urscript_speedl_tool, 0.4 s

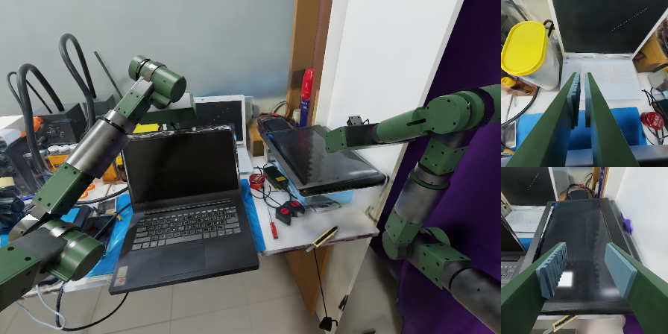R 224 281 542, -16 58 80, 98 0 20, 46. L -235 290 695, -7 71 70, 99 -5 16, 6. Base. Head -12 33. Camera 508, 0 54 84, 100 1 0

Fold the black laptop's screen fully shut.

speedl(in_tool([-0.036, -0.017, -0.018, -0.13, -0.02, 0.13]), a=5) # right
rq_move(119) # right
speedl(in_tool([-0.017, 0.013, -0.060, -0.02, 0.06, 0.00]), a=5) # left
rq_move(240) # left
set_base([0.000, 0.000, 0.000])
set_head([0.00, 0.00])
